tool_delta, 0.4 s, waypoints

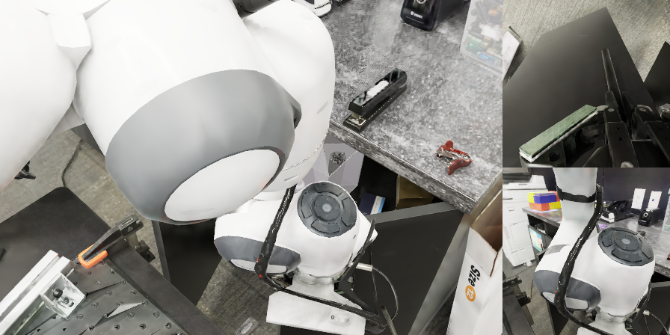R 101 818 478, 4 97 25, -99 0 17, 13. Camera 1052, 0 73 68, 100 0 0

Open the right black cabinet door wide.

R532478492498503491487
